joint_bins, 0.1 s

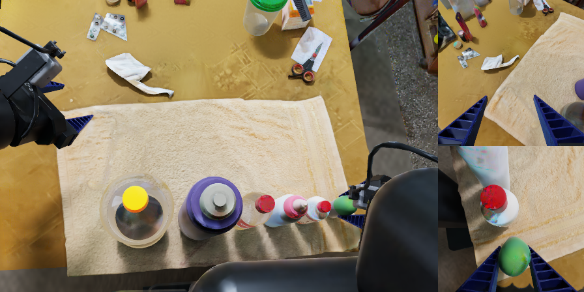R joints -38 -102 72 -142 -70 29 -114, 188 -211 83, 10 47 -88, 98 -19 0, 42. L joints 24 83 26 -115 113 51 134, 360 322 222, 48 -53 -70, -74 -67 1, 73. Camera 104 190 860, 27 -17 -95, -4 -99 16

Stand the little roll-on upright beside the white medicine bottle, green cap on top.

130 131 129 130 133 128 130 0 128 128 128 128 128 128 128 179
